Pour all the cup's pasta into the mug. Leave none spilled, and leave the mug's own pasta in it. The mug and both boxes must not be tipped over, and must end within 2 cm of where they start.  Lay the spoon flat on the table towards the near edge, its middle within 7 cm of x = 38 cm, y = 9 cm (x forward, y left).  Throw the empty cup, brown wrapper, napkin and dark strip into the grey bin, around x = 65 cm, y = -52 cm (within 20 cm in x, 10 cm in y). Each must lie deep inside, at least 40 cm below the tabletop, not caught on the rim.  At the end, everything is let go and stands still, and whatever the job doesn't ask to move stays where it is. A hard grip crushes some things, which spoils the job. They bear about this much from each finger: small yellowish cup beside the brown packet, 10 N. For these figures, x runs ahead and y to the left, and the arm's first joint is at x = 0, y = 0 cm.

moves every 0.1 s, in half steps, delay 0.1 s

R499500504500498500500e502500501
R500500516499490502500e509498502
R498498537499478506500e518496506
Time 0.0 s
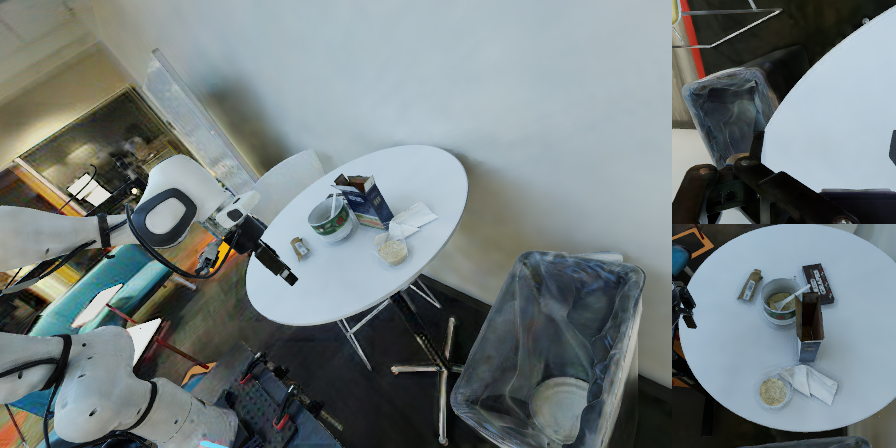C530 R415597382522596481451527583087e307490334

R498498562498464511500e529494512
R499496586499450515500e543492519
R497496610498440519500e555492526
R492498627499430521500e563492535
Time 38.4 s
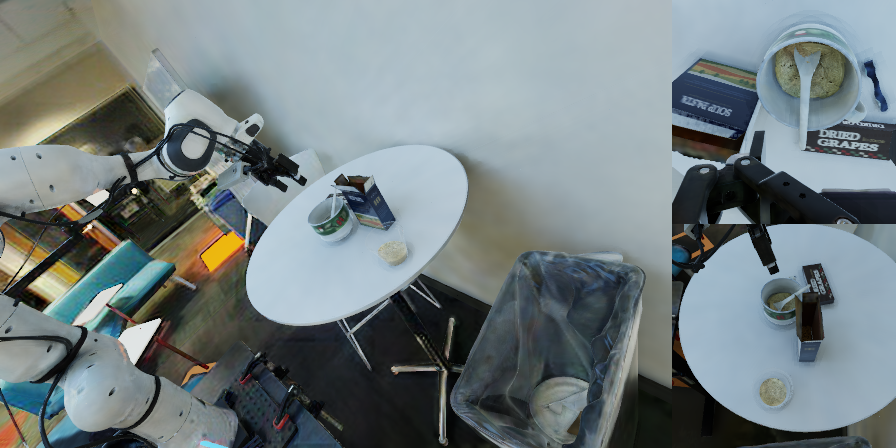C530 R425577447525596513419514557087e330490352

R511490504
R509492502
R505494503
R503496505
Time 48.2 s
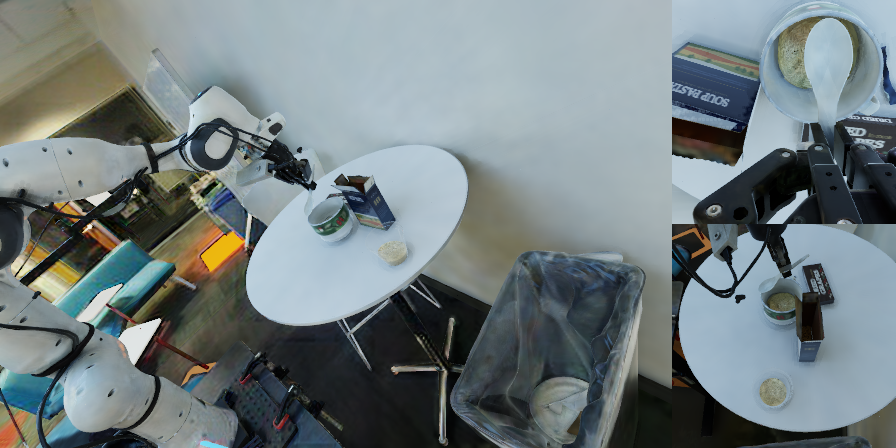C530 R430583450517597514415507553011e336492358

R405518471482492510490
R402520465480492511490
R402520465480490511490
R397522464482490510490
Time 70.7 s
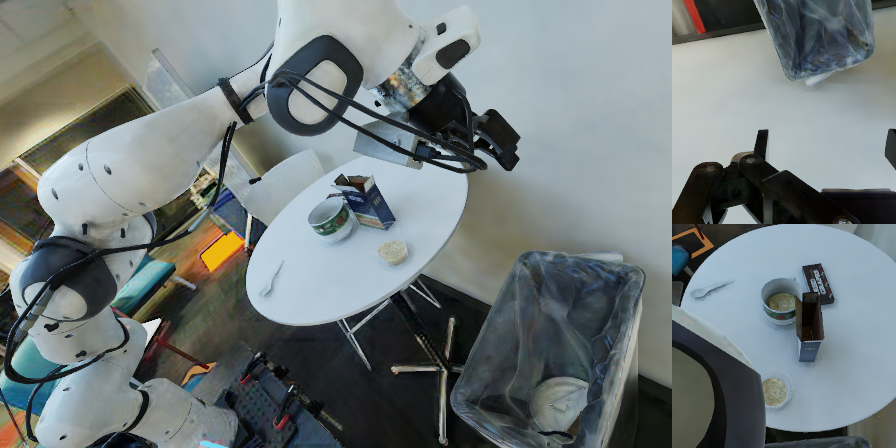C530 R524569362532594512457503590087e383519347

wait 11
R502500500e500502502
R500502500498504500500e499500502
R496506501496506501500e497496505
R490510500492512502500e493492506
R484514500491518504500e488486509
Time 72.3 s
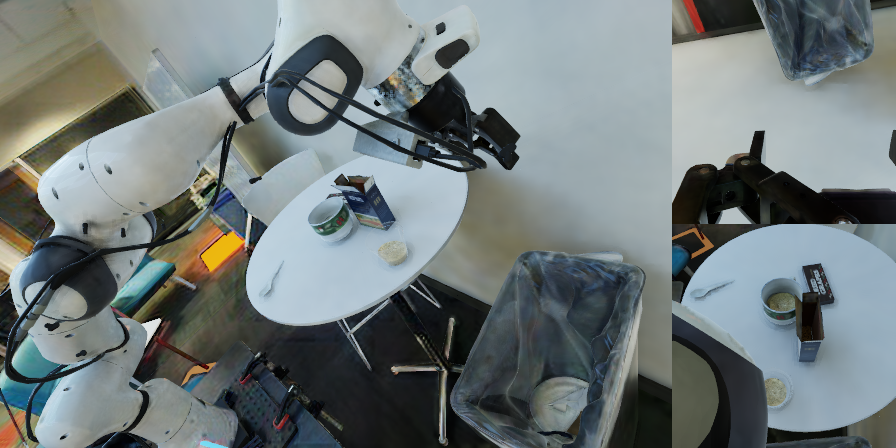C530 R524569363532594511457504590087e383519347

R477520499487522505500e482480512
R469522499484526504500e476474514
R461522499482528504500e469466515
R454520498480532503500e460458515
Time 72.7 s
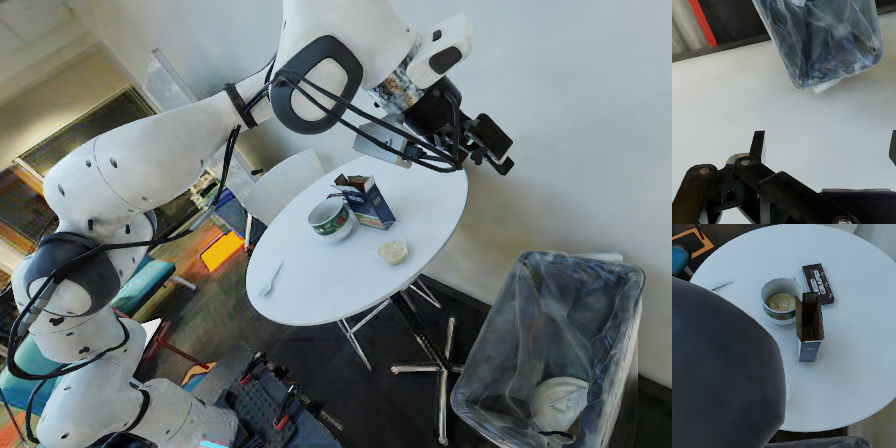C530 R522572364530595503465508594087e383518349

R449516500479534499500e454454515
R444516499478534495500e448448516
R439516502478536493500e444446515
R433516503477536491500e440444514
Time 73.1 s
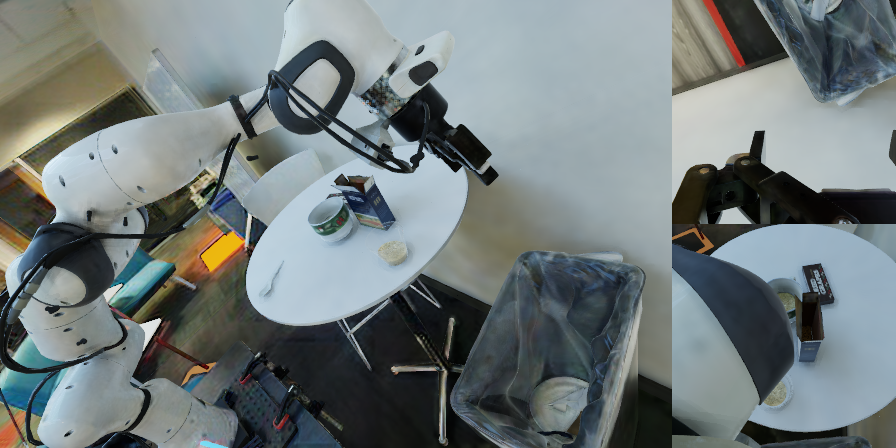C530 R518575366530595489480517596087e379515352

R429514502476536487500e437444512
R427512505476534483500e433444511
R424512509477532481500e430444510
R423510514478530476500e426444509
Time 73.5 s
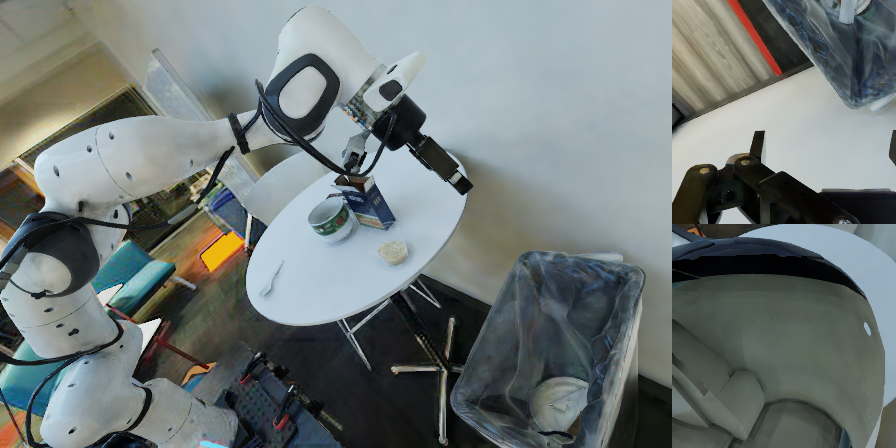C530 R511577367532591473498530596087e373510354

R420508517481526472500e423444505
R418508519483524469500e420444502
R415508522486520466500e418446499
R414508526488516464500e417448497
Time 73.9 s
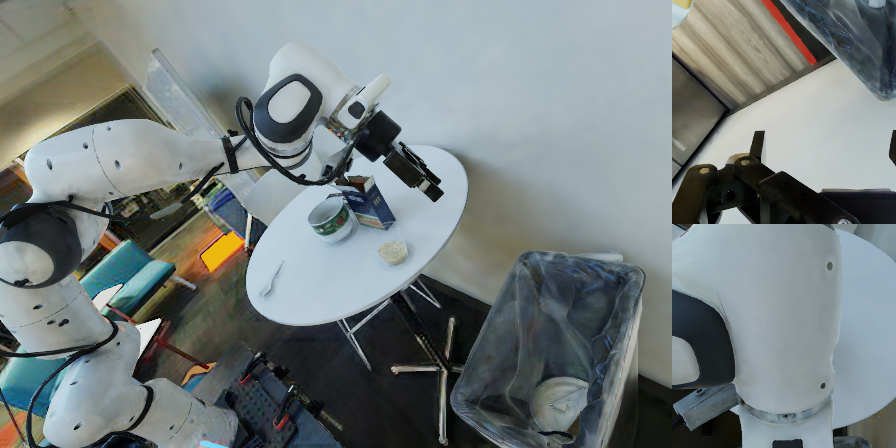C530 R503579372539583460514538591087e366504356

R413508530491512461500e416450493
R409510533495508460500e416452491
R406512538499504459500e415454487
R405514541501500461500e416458484
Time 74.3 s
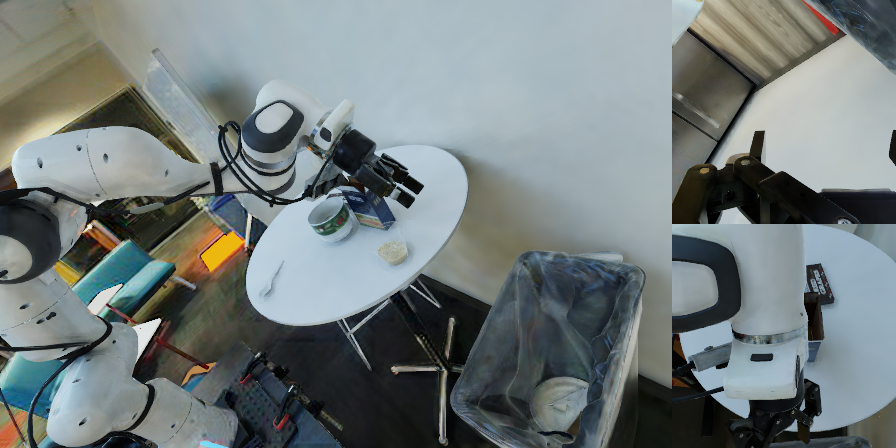C530 R493580378551572453527539588087e358500357

R403516541506498462500e418460482
R401518541508494463500e419464480
R399520544510492465500e420466475
R397522542513488466500e422468473
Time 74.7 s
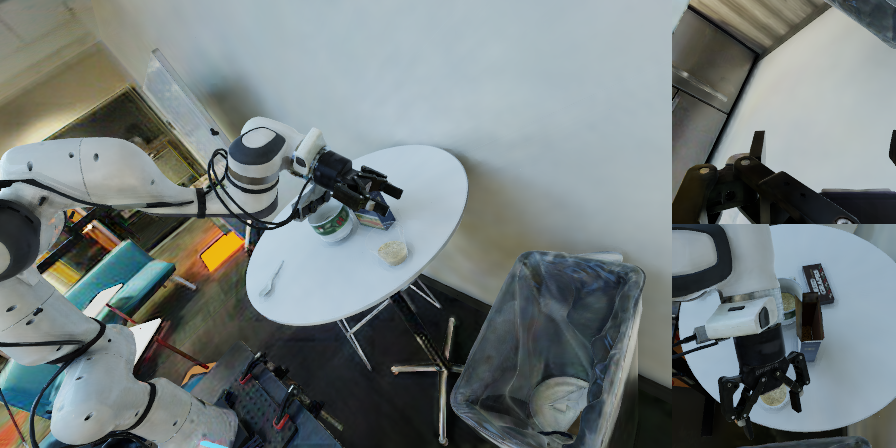C530 R483583385563562454533532589087e349496356

R397524542516486470500e424472472
R395526543518484473500e425474470
R395526543519482477500e427476470
R394528541520482479500e431478469
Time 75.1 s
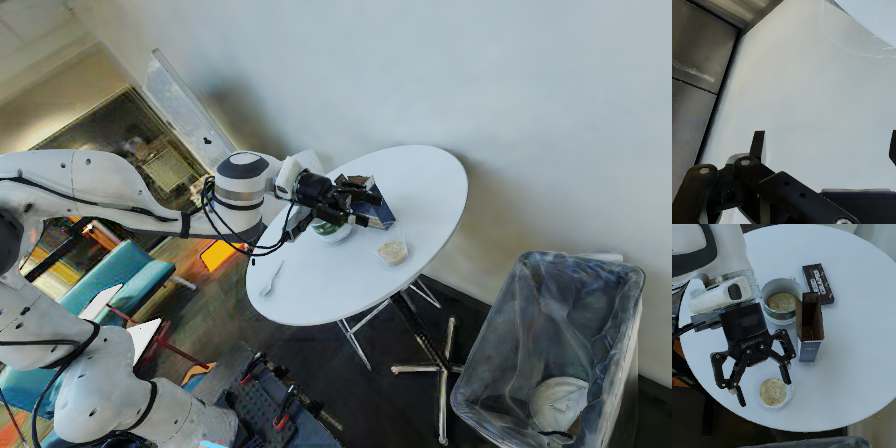C530 R471587392574555462532522592087e342493355

R397528536520482481500e435482468
R401528533521482483500e439484469
R406526530520482487500e444486470
R413524524518482490500e448488469
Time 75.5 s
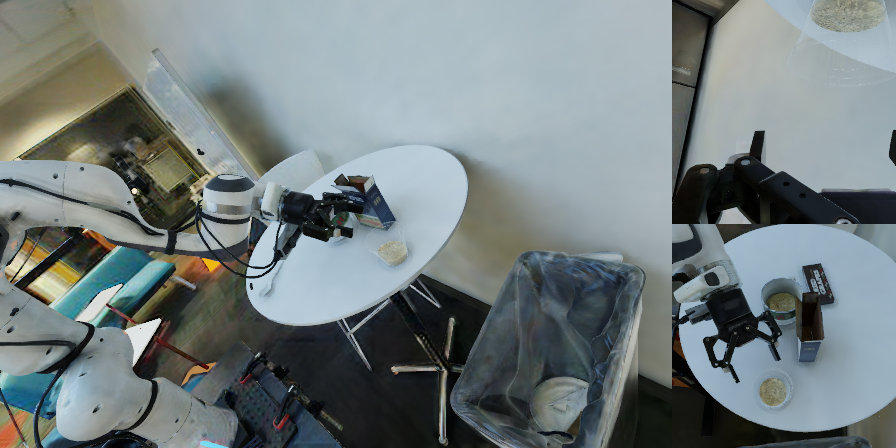C530 R460592398581551472526511596087e336491352

R420522518517484492500e452490470
R429520514515486494500e456490471
R437518511514488497500e461492474
R446514508512488497500e468494477
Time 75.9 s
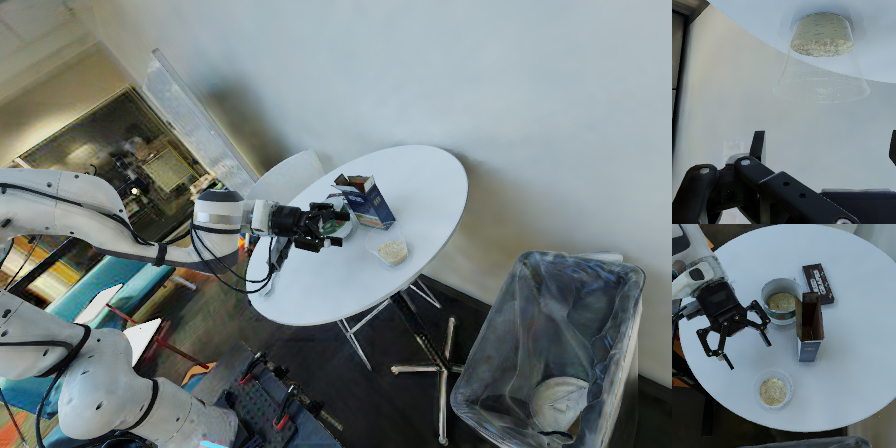C530 R452595401584550479522504598087e332490350

R458508504510490498500e473494480
R467506501508492498500e478496483
R476502502506494499500
R478502501504494501500
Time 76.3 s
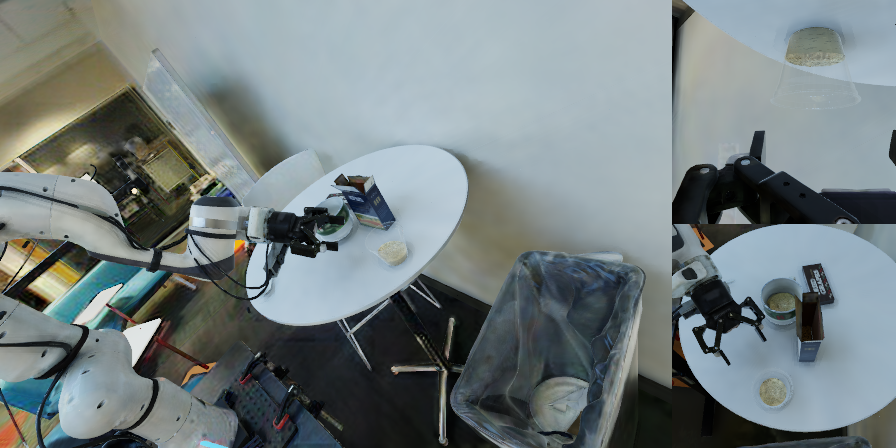C530 R449596401585550482520502598087e331490349

R480502503504494501500
R480502503504494501500
R482502500
R487500499
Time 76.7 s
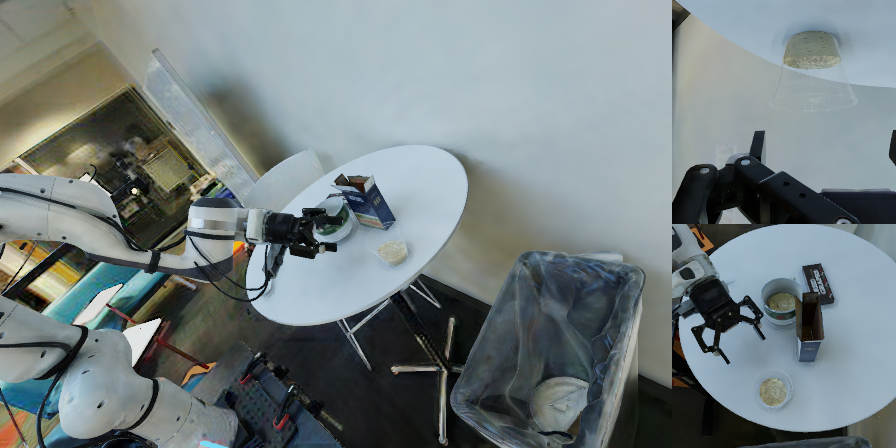C530 R448596402585550484518500598087e330490349

R494500499
R498498500
hold
hold
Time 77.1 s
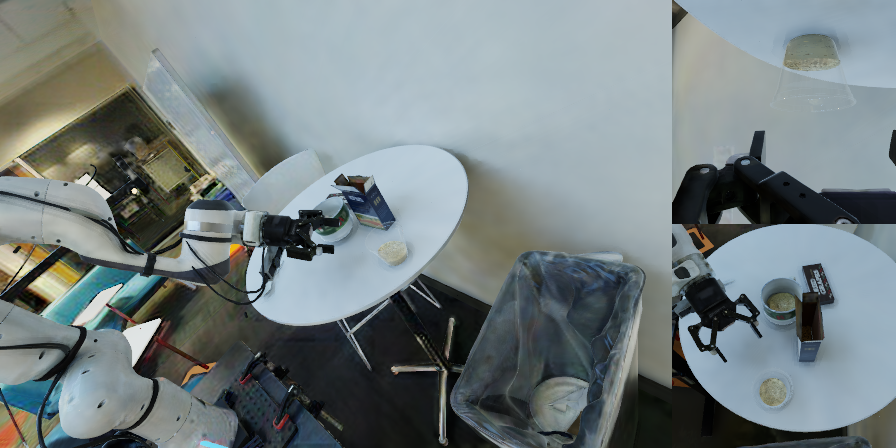C530 R446596401585550485518500598087e328489348

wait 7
R516522498
R528542498
R542568496
R555586498
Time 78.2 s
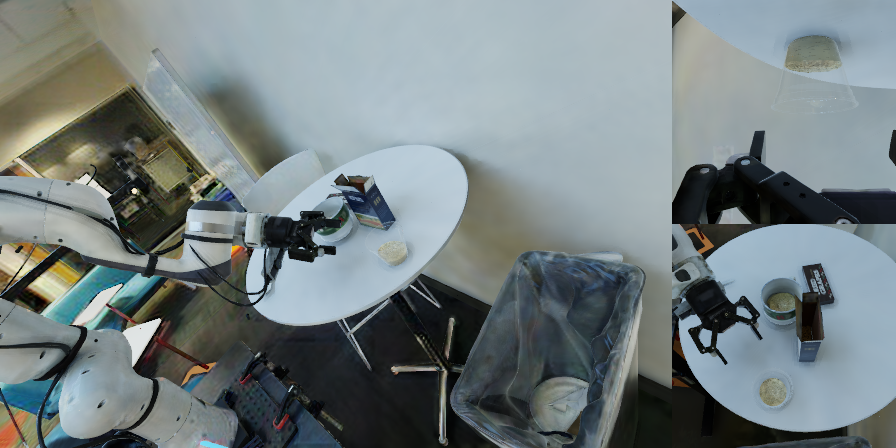C530 R448599400586550485517500599087e331490349

R559588499
R566584499
R567574499
R555554500
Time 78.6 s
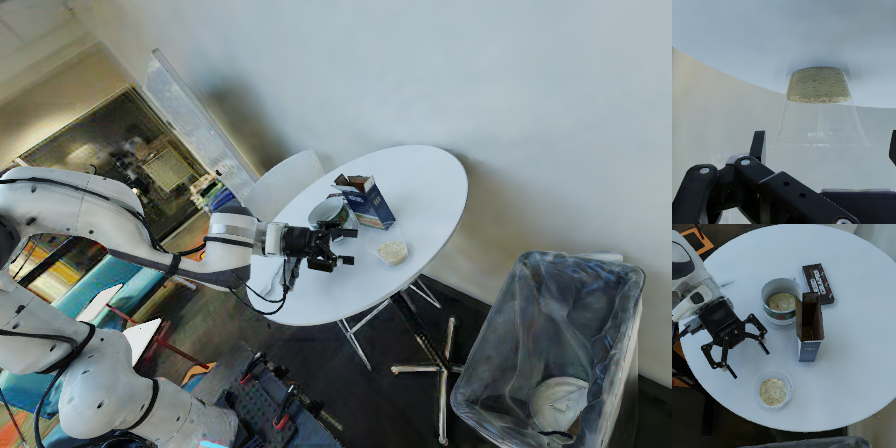C530 R455610399585550485517500599087e341493355

R553542500
R551530500
R541520501
R541516499
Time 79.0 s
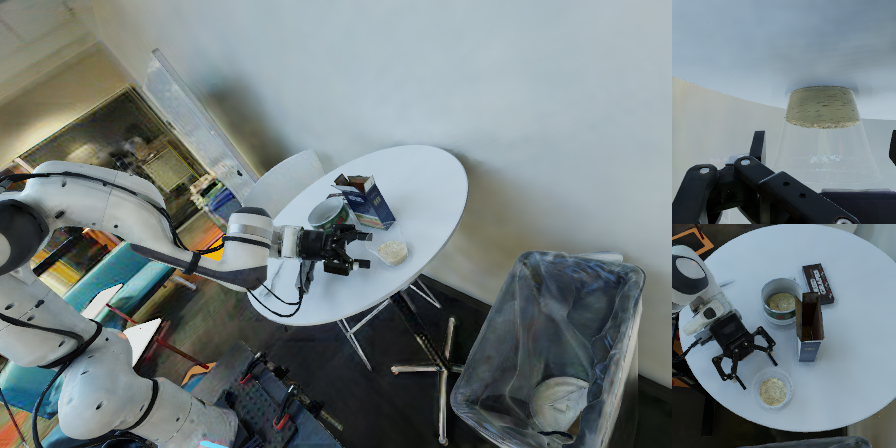C530 R461615399585550484518501598087e347495359

R536516498
R534514498
R533514499
R531512499
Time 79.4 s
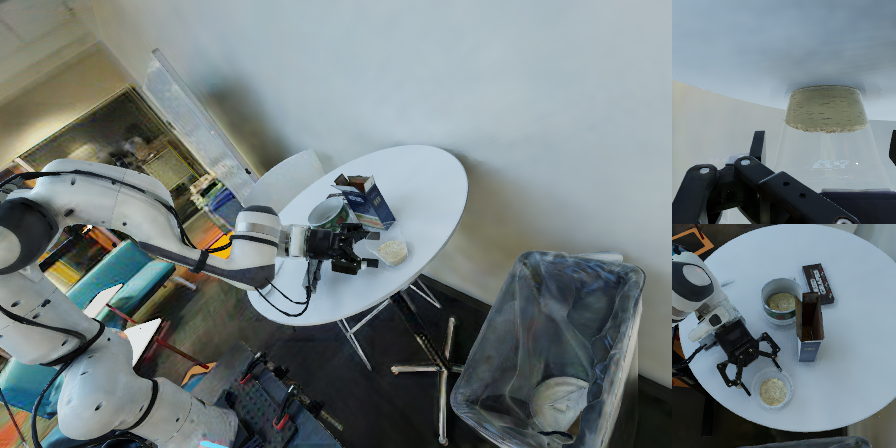C530 R465616398585549484518501598087e350497360

R529512500
R529512500
R527512500
R521512501
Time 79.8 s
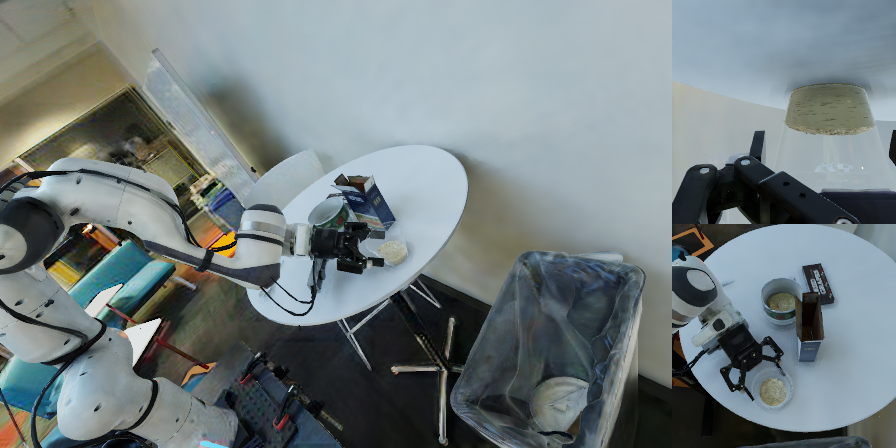C530 R468616398585549484518501598087e352498361

R515510501
R511510502
R509508502
R509506502
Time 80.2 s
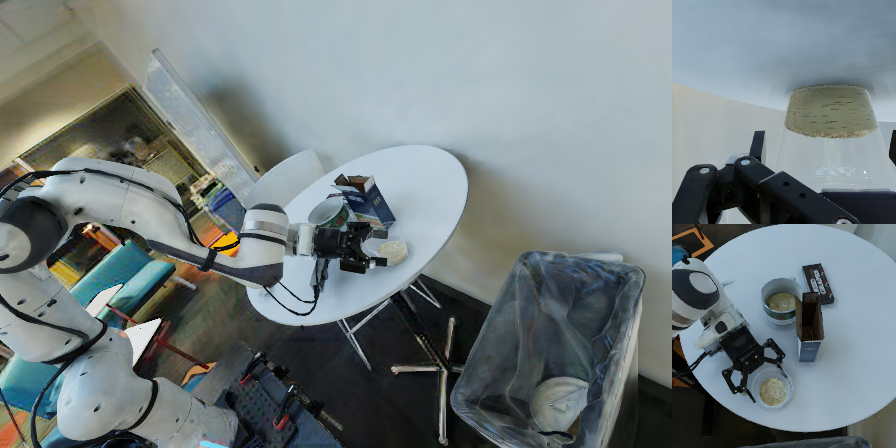C530 R469617398585549484518501598087e353498361

R509506502
R508506500
R504506501
R501504504
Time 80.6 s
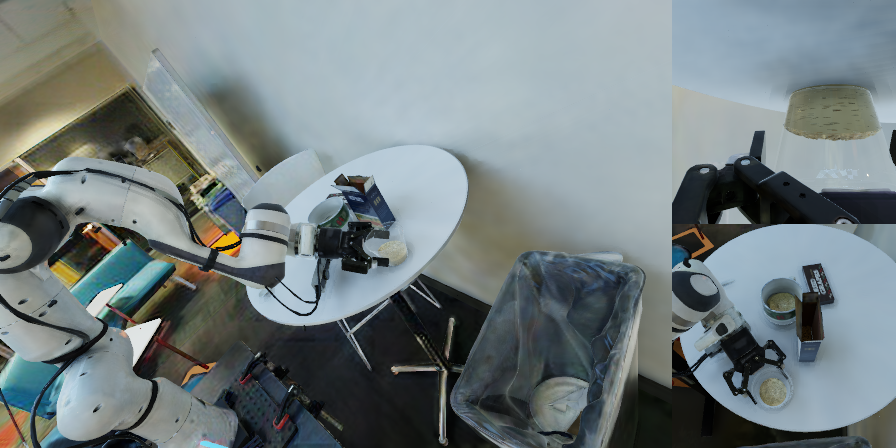C530 R470617397585550485518500598087e354499362

R499502504
R499500504
R499498502
hold
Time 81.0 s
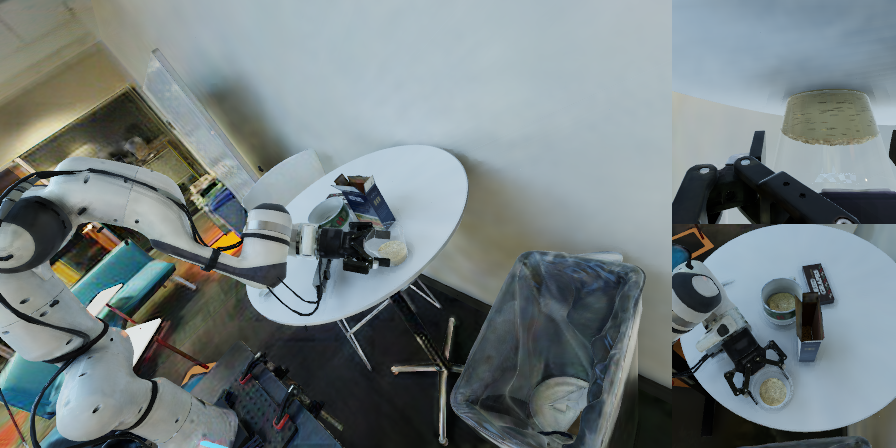C530 R470618398585550485517500598087e354499362

hold
hold
R500498498498500499494
R500498498498500499494
R500498498498500499495
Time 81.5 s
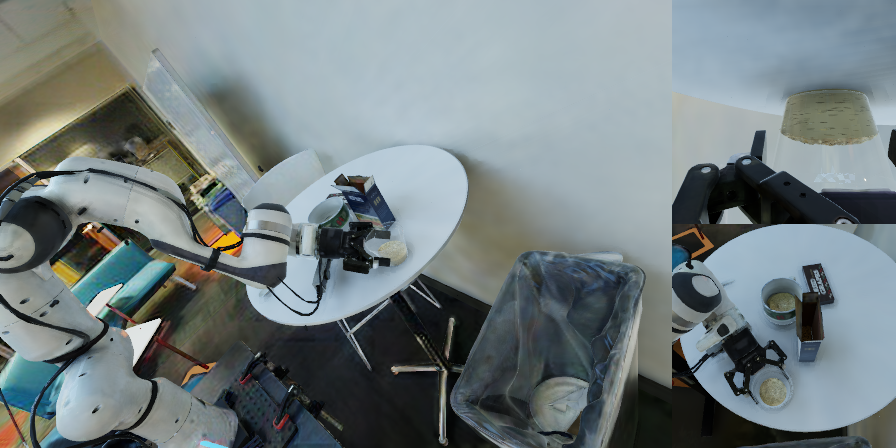C530 R470618398585550485517500598081e354499362

hold
hold
hold
hold
hold
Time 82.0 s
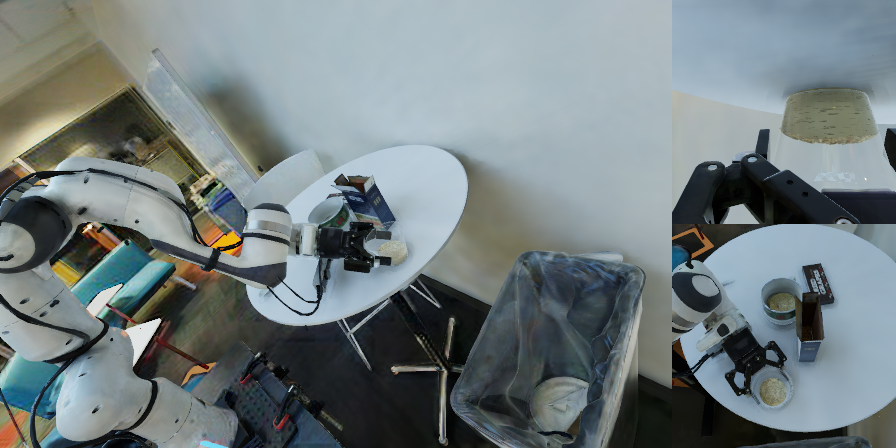C530 R470617398585550485518500598081e354499362

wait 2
R500496498
R504490499
R506482499
R506474499
R506466499
R503460497
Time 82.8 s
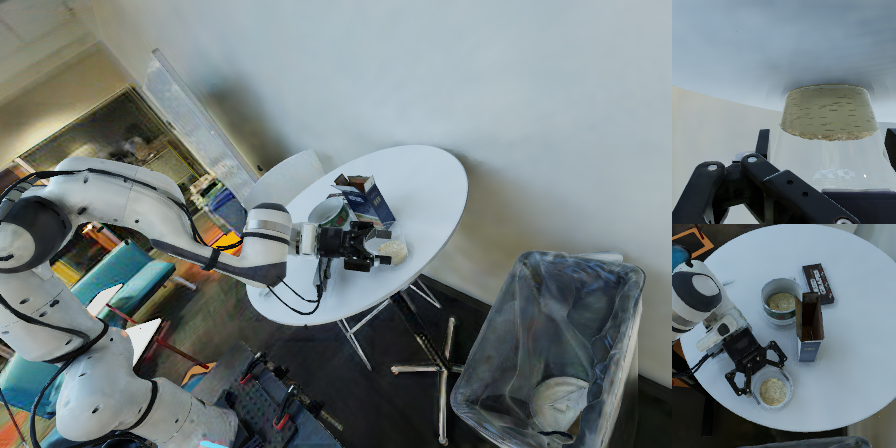C530 R470616398586549485517500599081e354499361

R499454496501500494500
R494450493499502488500
R484436491496502474500
R474424494494500464500
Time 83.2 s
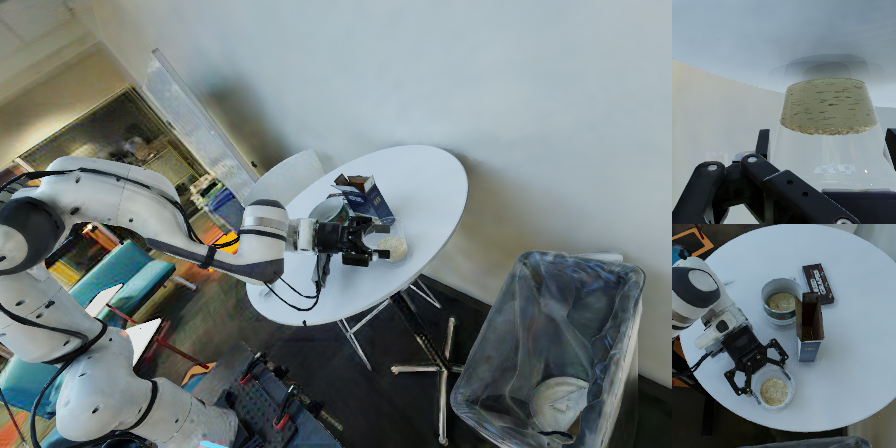C530 R472611397588544484518501598081e352497361

R463414498496500456500
R457408500497500449500
R456404498496500448500
R456404496496498448500
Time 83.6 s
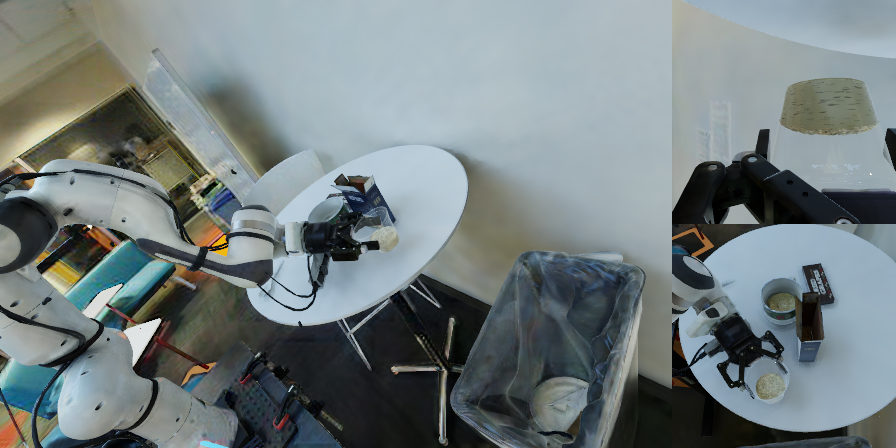C530 R468600397596521482518502598081e347496361

R458406495497498449500
R460410495497498451500
R466422494498498457500
R470436497498498466500
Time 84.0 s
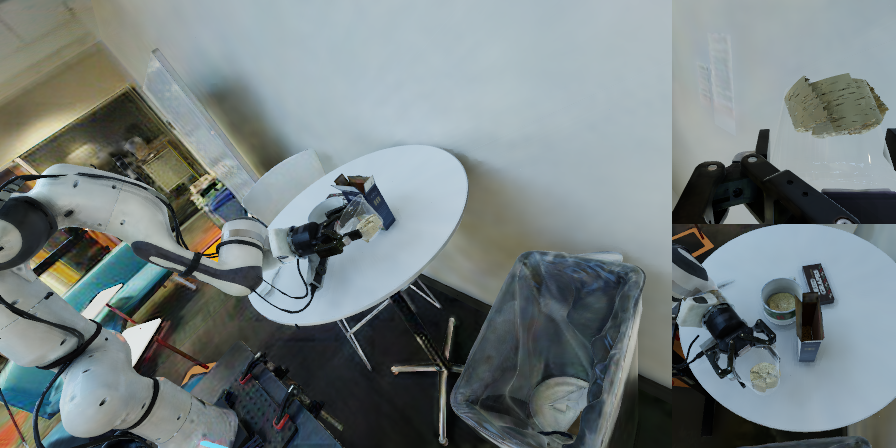C530 R464587397598495482518502598081e345495362

R479458497501498479500
R487476497502498489500
R491486498503498495500
R493490497
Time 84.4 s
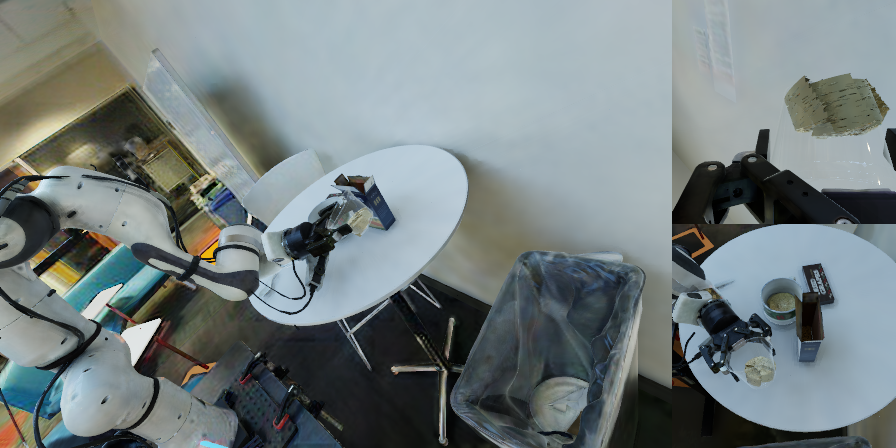C530 R462583397598487482518502598081e344495362

R495490497
R495492497
R495492497
R495492497
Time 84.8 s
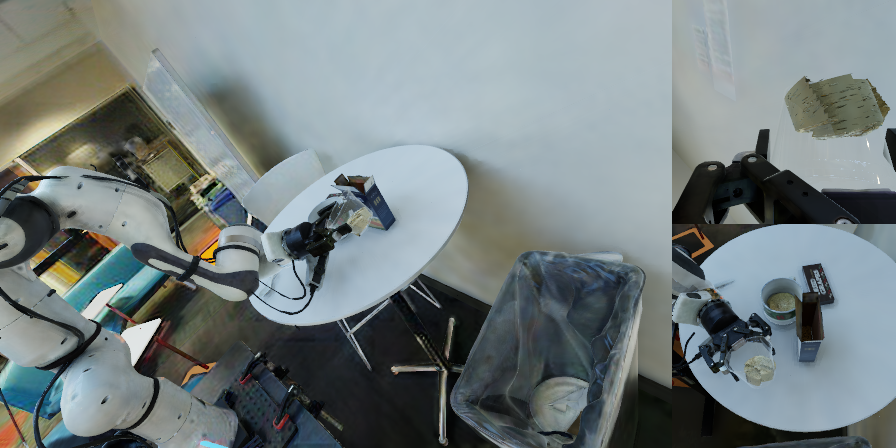C530 R462583397598486483518501598081e344495362

R497494497
R499496496
hold
hold
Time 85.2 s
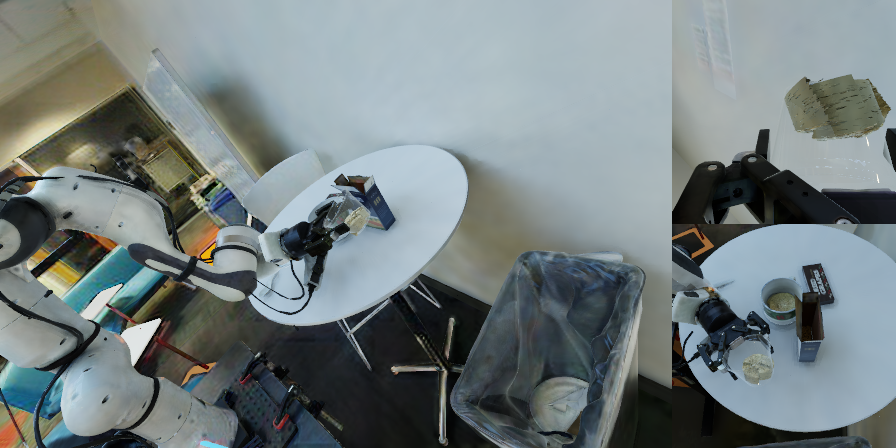C530 R461582397598486483517500598081e343495361

hold
hold
R500504502
R500504502
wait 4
R499502504498502500500e503502503
R494500512492502502500e499502506
R485496524482506502500e496502511
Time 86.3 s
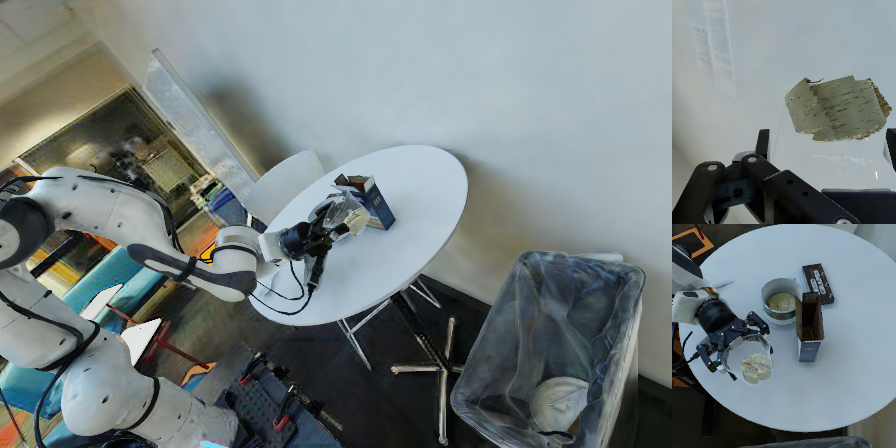C530 R461582397598486483517500599081e343494362

R472492537470510505500e491502516
R460488548460514505500e488502519
R449480557452518505500e485502524
R442478561444520507500e481502525
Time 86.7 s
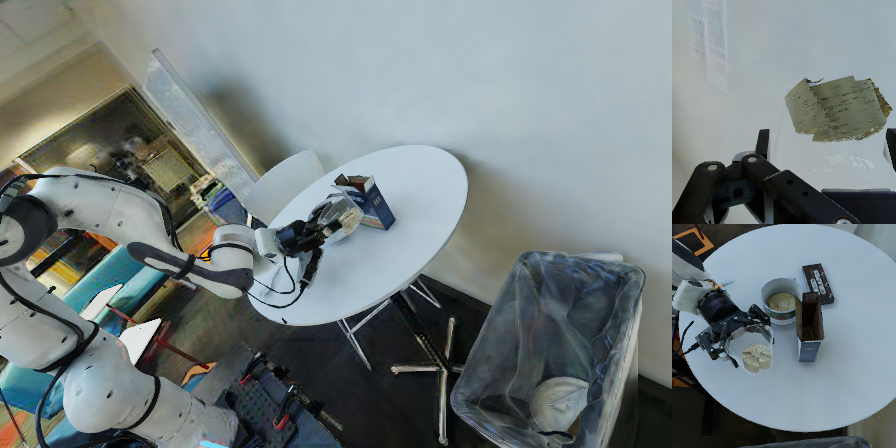C530 R455581404598486483519515597081e341494363

R435478564441522510500e480504527
R427480564437524511500e478504528
R423482559435524513500e478504528
R422484553436524515500e477504526
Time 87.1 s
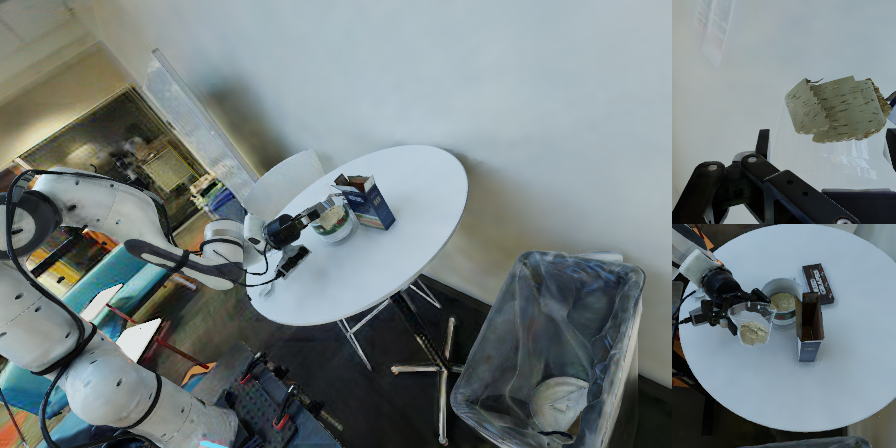C530 R444579414597485480525543587081e337494366

R424488546438522514500e479504525
R429490539442522515500e481504523
R437492531450520514500e484504520
R450494522458518512500e488504519
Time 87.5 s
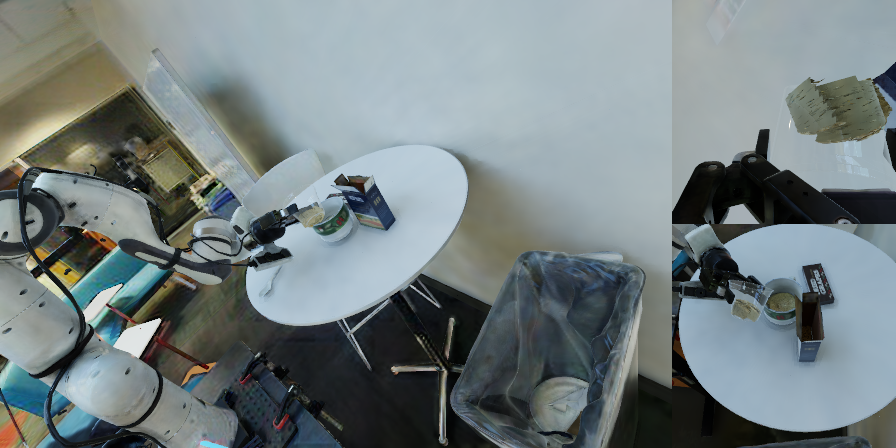C530 R433578421596486477526566570081e334494368

R466494514469514507500e493504516
R483496506479512505500e497504515
R492496500486510503500
R498498499490510502500
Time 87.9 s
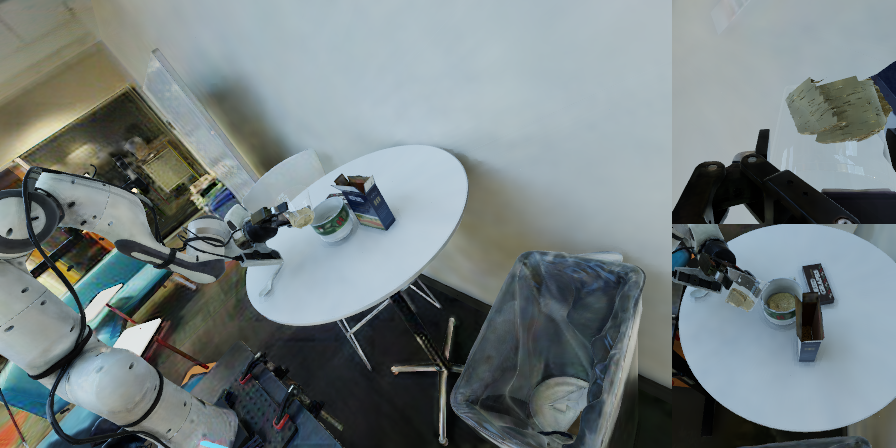C530 R429577423596487476526574562081e332494369

R500496498492510500500
R500496498494510499500
R500498498494508499500
R500500500496506501500
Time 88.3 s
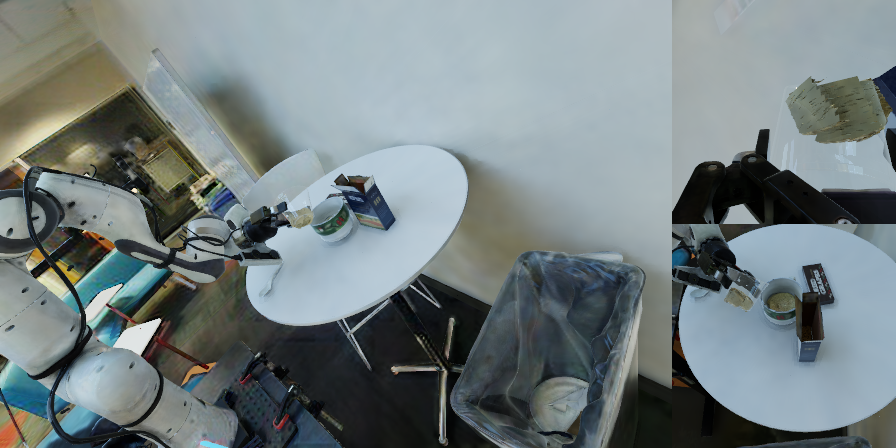C530 R429577423596486474527575560081e332495370

hold
hold
hold
hold
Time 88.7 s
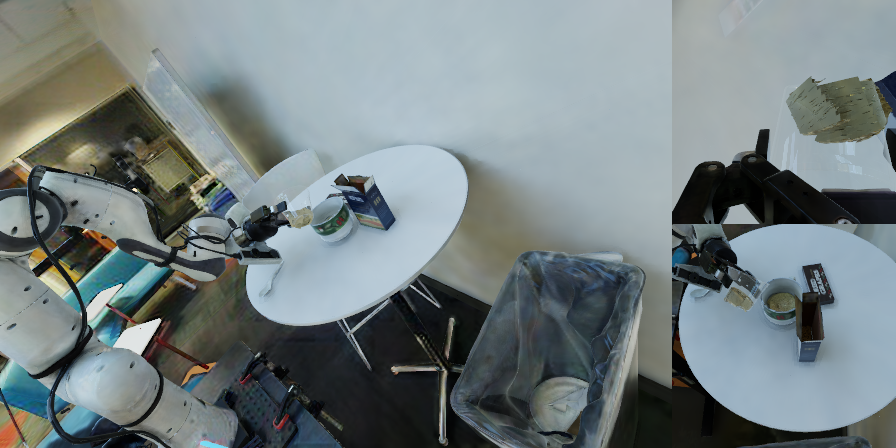C530 R429577423595486473528576559081e332495370

hold
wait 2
R503500503492502502500
R508500508484502504500
R514502515475504508500
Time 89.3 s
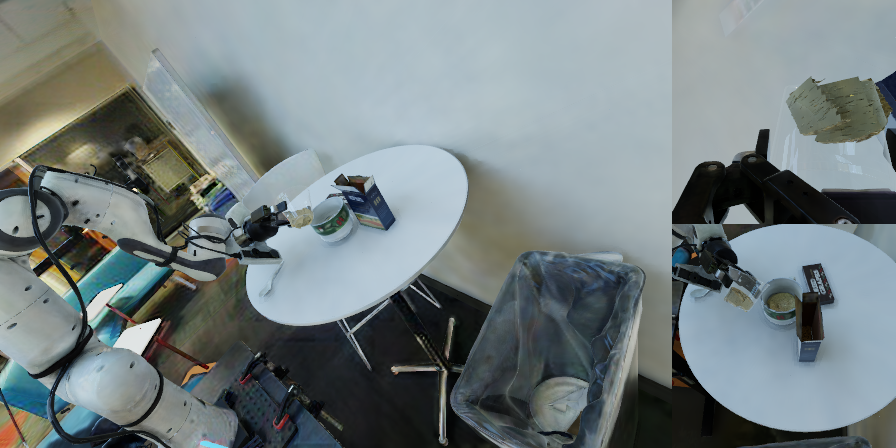C530 R429577423595486473528578556081e333495371

R521504520469504509500
R526504525461506511500
R529506528458506512500
R526506531456504514500
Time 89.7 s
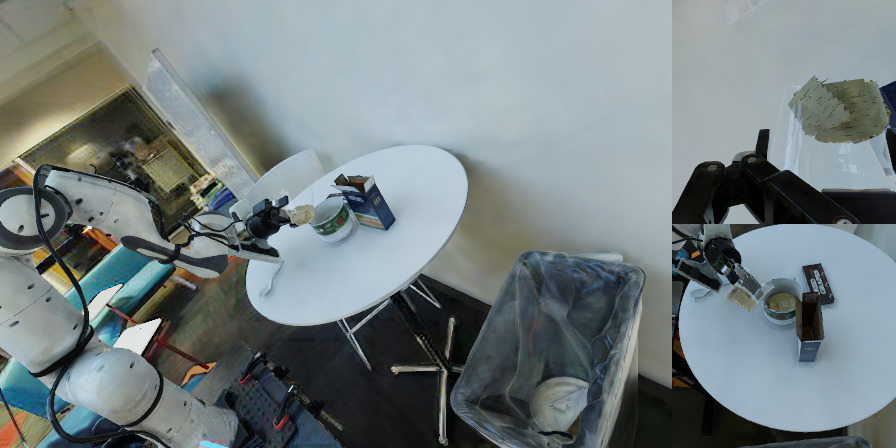C530 R431577425595485471526588541081e333496373

R519506530456504514500
R515506529458504514500
R513506528458502516500
R512506526462502515500
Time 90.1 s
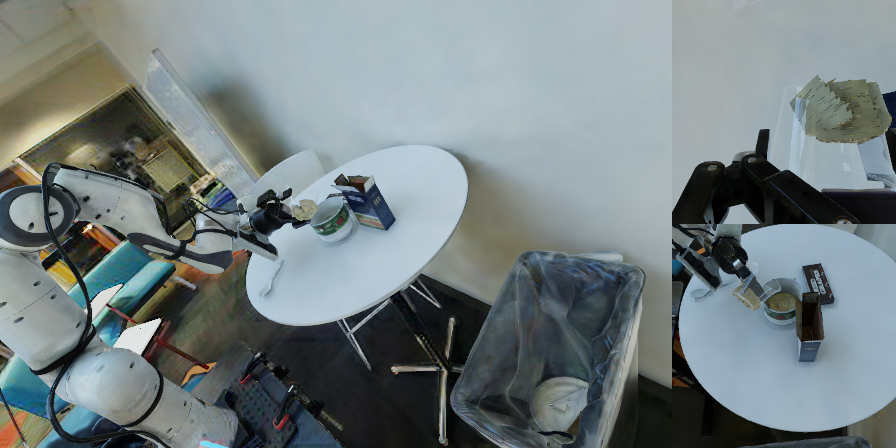C530 R433576428595485471521596519081e334497375

R510506524464502514500
R509506522466502514500
R507506523468502514500
R507508523468502514500
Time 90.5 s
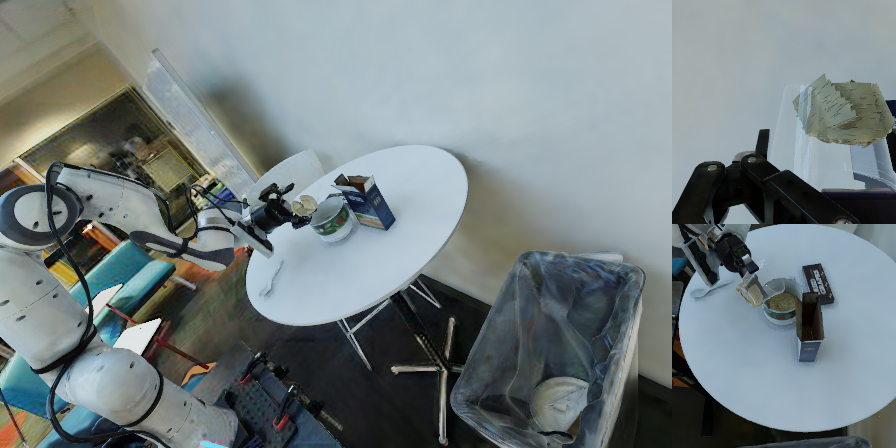C530 R434576431595485471516599501081e335498376

R505508523470502513500
R505508523470502513500
R503508524470502513500
R503508522470502513500
